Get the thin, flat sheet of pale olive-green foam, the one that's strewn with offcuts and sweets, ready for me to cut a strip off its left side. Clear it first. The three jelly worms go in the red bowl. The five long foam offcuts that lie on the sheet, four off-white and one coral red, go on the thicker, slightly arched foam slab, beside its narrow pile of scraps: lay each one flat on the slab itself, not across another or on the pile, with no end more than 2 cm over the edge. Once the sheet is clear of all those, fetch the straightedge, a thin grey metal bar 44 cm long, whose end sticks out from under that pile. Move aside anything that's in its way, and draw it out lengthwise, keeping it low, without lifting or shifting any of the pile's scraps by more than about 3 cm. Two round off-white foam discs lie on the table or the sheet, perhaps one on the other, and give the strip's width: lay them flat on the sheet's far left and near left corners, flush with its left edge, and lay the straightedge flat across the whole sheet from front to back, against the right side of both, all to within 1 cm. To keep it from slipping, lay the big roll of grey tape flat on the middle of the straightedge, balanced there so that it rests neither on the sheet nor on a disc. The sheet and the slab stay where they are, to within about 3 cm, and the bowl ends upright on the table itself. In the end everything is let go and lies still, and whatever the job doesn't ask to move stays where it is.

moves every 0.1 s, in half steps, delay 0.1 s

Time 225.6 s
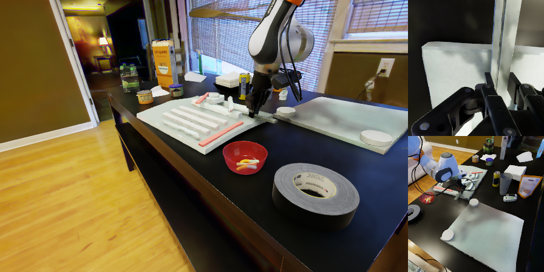C528 R545576433486598514426499433022e593434350

R561490430490500489490
R564490426490498489490
R566490425490498489490
R566490425492498488490
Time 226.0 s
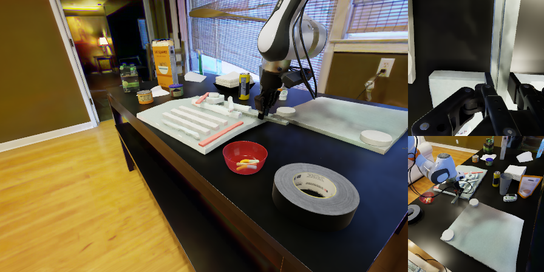C528 R553575424490599510426499433022e595429347

R565490428493498490490
R566490430493498490490
R564488431493498490490
R563488433496498491490
